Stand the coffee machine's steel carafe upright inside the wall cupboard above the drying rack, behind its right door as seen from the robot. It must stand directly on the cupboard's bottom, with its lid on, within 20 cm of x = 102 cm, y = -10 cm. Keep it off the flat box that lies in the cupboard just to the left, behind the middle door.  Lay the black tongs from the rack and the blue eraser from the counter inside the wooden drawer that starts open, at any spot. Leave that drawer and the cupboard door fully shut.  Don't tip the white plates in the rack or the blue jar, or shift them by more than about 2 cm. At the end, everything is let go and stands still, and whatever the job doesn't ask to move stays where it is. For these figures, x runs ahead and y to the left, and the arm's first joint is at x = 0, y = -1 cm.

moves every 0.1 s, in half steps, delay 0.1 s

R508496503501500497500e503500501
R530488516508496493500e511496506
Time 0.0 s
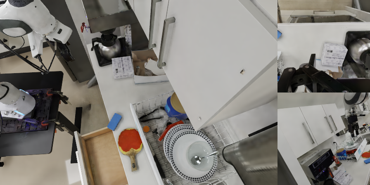C563 R416674394508598518464486592087e293605357

R564472530517494482500e524494512
R607452545525490471500e542490520
R647432548531488459500e563486528
R683414542534488450500e581484534
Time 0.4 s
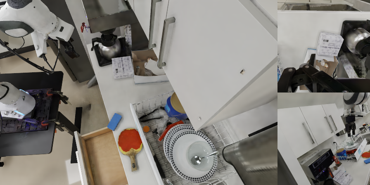C563 R427668400520593530459480589087e297604358

R711400527532492442500e597486536
R731390501529498434500e610488533
R739386472525506429500e620492529
R738388438521514429500e624498523
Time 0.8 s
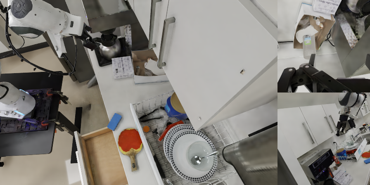C563 R458652402548575545452480585087e308603362

R728396403513524430500e625504516
R710410374506532435500e623510511
R685428354501538444500e618516504
R657448344496540452500e610518499
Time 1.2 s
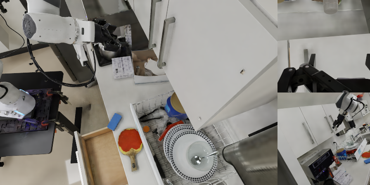C563 R488639384577551539461490591087e323603364

R627466345493540462500e599520494
R600480358492536471500e585522491
R574488384494530479500e570520491
R551490419496522484500e551516492
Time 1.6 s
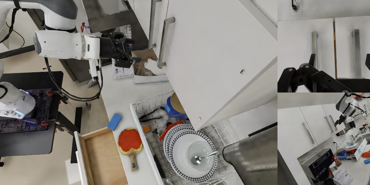C563 R503637362590538520479498598087e334605363

R534488456495512489500e533510495
R522486480497506493500
R514486492498502494500
R511488495
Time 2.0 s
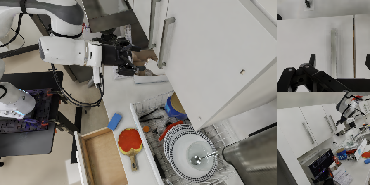C563 R506637357592536516483499599087e338607363

R510490494
R510490494
R509492494
R507496497
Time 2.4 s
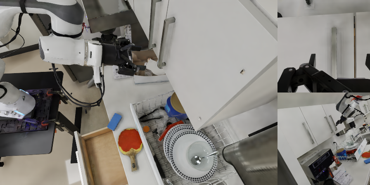C563 R507636356592535515484500599087e339607363

R504498498
hold
hold
hold
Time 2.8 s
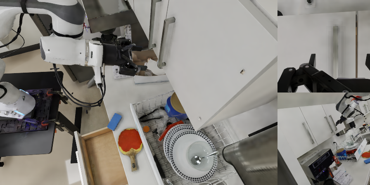C563 R507635356593534515484500599087e340607363

hold
R521512504500500500460
R541522505500498500460
R541522505500498500460
R550520506500498500468
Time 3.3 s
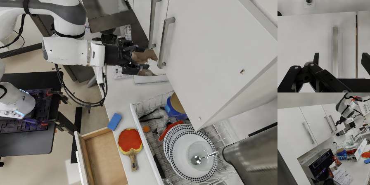C563 R510637357592535516483500599067e342608362

R552514505500498500477
R550506506500500500486
R544504508500500500495
R532502509
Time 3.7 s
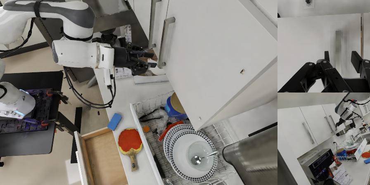C563 R517640357592534516483500598044e348611362

R528500510
R524498512
R524496512
R524498512
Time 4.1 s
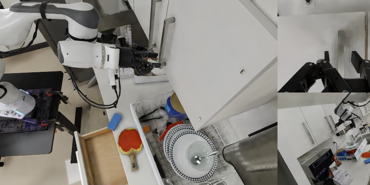C563 R520640357593534517482500598044e351612362

R525500509
R523500508
R516500507
R511500506
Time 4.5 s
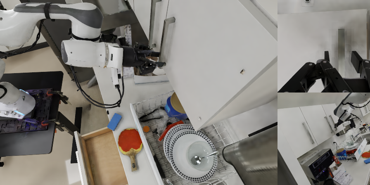C563 R522640358593534517482500598044e354614362

R507500506
R504500505
R502500506
R502500506
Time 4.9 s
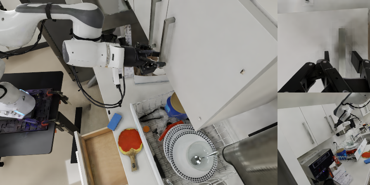C563 R523640358593534517482500598044e354614362

R502500506
R502502504
hold
hold
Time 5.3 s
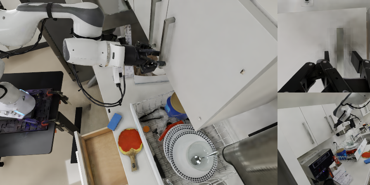C563 R523640359592535516483499599044e354614362

hold
hold
hold
hold
R500500500500498500460
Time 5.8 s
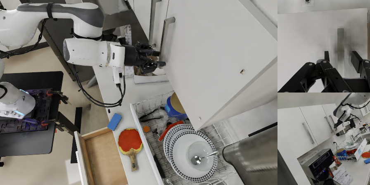C563 R523640359592535516483499599044e355614362

R500500500500498500460
R500500500500498500460
R500500500500498500468
R500500500500498500477
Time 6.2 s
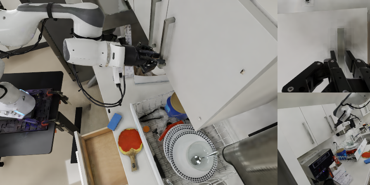C563 R523640359592535516483499599015e355614362

R500500500500498500486
R499500498500498500486
R499500498500498500486
hold
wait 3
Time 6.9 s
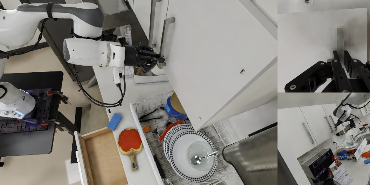C563 R523640359592535516483500598014e354614362

R488500492500496500490
R475500486500492500490
R455500473500488500490
R434500460500484500490
R415500446498482501490
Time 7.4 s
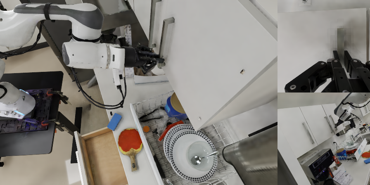C563 R522640358591534523476499597014e352613361

R401500432498482501490
R395500422498482501490
R394500414498484501490
R397500406498486501490
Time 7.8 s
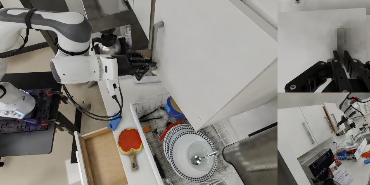C563 R512640352587533536462500593014e345610358

R399500401499488503490
R406500396499488503490
R413500393500488500490
R421500390498488501490
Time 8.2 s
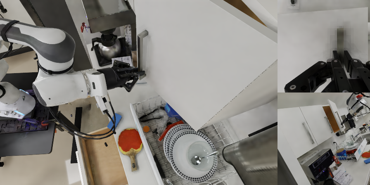C563 R500640342582534547451500587015e339607355

R429500389498488501490
R437500387499488503490
R447500390499486503490
R457500394499484503490
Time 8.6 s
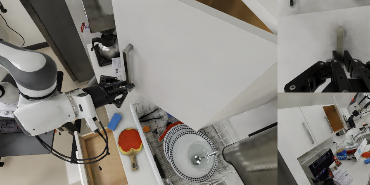C563 R490639327577533554443500582016e338608351

R466500399499482503490
R474502405499480503490
R481502411499480503490
R488502427499484503490
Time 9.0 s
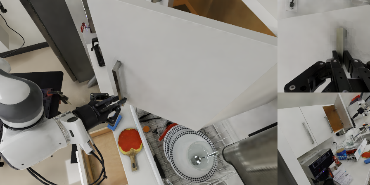C563 R485639314571532562434500575016e342611344

R493502436498488505490
R497502445498490505490
R499502451498492505490
R500502452498494505490
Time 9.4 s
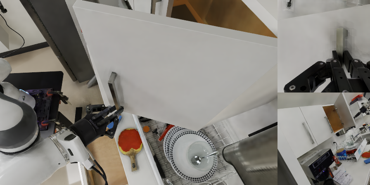C563 R484639307567532567429501570016e346615338

R501502459498496505490
R502502462
R503502464498500505490
R504502466498500505490
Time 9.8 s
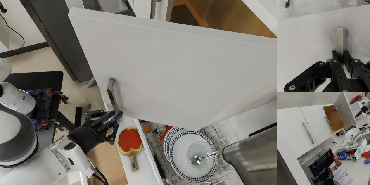C563 R483639303564532570426501567016e349618334

R503502464499500507490
R504502466499500507490
R503502471499502507490
R504502477500502506490
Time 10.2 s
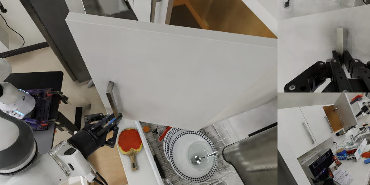C563 R483639301562532571424501565016e351620332

R505502481500504506490
R504502483500504506490
R505502485500506506490
R506502487500506504490
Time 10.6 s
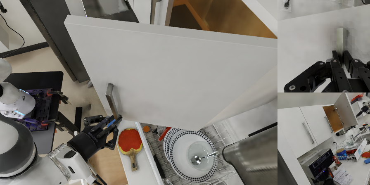C563 R483639299562533571424501565016e352621331

R505502491
R506502493
R505502496
R506502498
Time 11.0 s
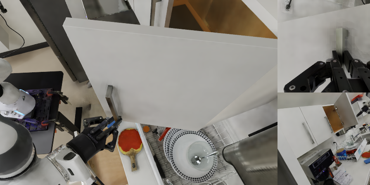C563 R483639298562534571425500566017e352621330

R506502500
R506502500
R506502500
R506502500
R506502500
R505502502
R505502502
R505502502500502500523
R505502502500502500523
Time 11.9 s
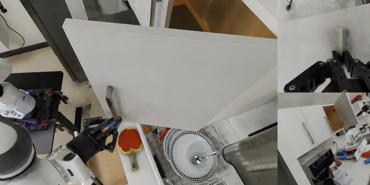C563 R483639298562534570425499566017e352621330

R505502502500502500523
R499502509500496500515
R495502515500494500507
R494500513
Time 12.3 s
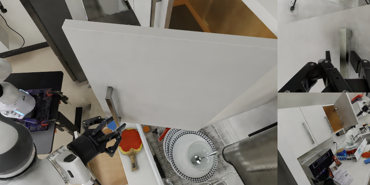C563 R484640297564534569427499568040e352621331

R494500511
R492500507
R491500506
R493500503
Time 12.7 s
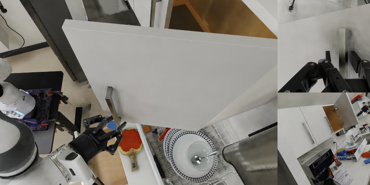C563 R484640298563534569426499568040e352621331

R494500500
R496498500
R475498476
R457500453
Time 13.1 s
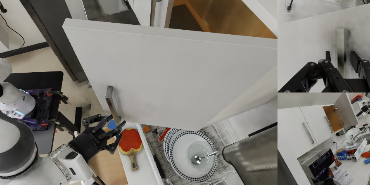C563 R483640298562534570425499567040e352621330

R451500442
R433504456497502499500
R423508480496504502500
R414510500496506502500
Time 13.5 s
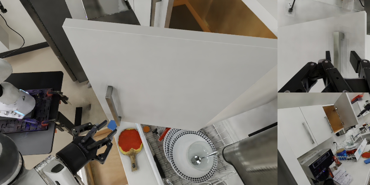C563 R475640290562535570426499567040e349620329

R408508533497506503500
R402508557497508503500
R402510572497510503500
R420510565498510501500
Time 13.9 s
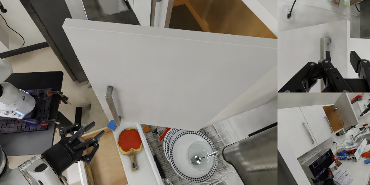C563 R463641293562538569426499567040e342614334

R428518572496512500500
R433526579496512500500
R431534586496512502500
R442528575496510502500
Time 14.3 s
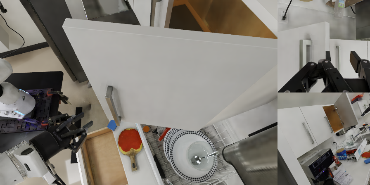C563 R455643302562540567427499569040e332608343

R446530580496508500500
R450532585496508500500
R451538593496508500500
R459534579496508500500
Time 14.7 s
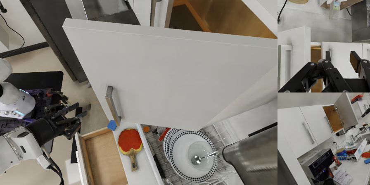C563 R449646312562541567427498569040e323604352

R458536582496508500500
R458536584496508500500
R458538584496506500500
R462534578496506500500
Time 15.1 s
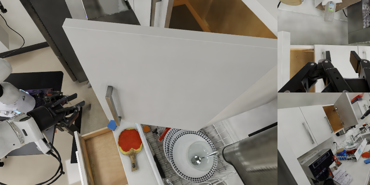C563 R444650323562542566427498569040e316603358

R465530568496506500500
R469526556496508500500
R473524545496508500500
R476522538497508497500
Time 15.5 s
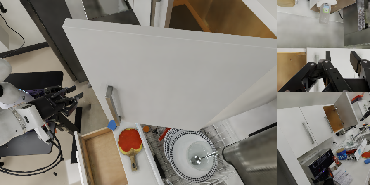C563 R441653332561543566427498568040e310603363

R480520532497508497500
R483518528497506497500
R487514527499506498500
R487514527499506498500
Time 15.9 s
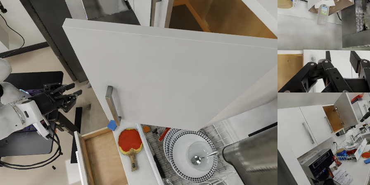C563 R439654335561544566427498568040e307603366

R489514526499508498500
R491512521498508496500
R492508516498508496500
R494506511498508496500
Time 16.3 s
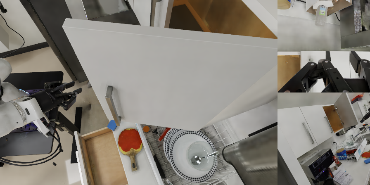C563 R438655337560544566427498568040e306603367

R495506509498508496500
R497506508498508496500
R497506508498508496500
R497504510501506497500
